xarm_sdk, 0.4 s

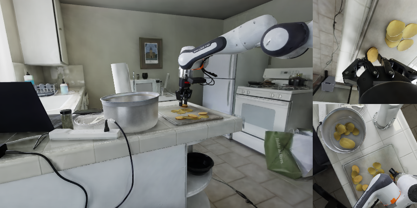R 781 -150 25, 7 3 -100, 11 99 4, 42. Camera 219 692 243, 67 -71 -21, -73 -68 -3
arm.set_servo_cartesian([780.7, -150.0, 25.3, 177.9, 4.1, 173.6])
arm.set_gripper_position(412)

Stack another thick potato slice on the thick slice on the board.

arm.set_servo_cartesian([779.9, -150.5, 25.7, 178.0, 4.1, 173.7])
arm.set_gripper_position(528)
